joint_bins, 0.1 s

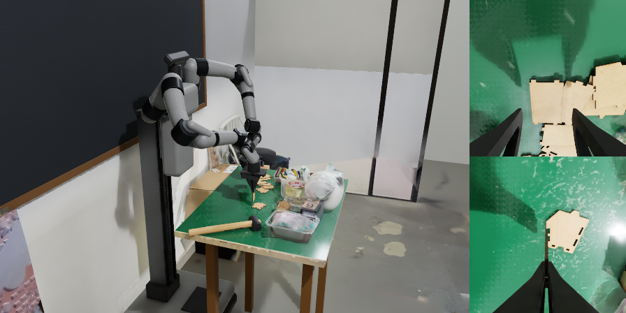R joints -48 39 -72 -116 -19 64 -65, 384 -78 77, 0 -1 -100, 100 5 0, 2. L joints -77 44 -110 -102 -91 -39 -19, 293 184 36, 8 4 -100, 69 72 9, 45. Camera 873 -1652 832, -32 88 -34, 94 34 0

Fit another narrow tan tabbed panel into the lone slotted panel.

129 128 128 129 128 128 129 0 128 128 128 128 128 128 128 130
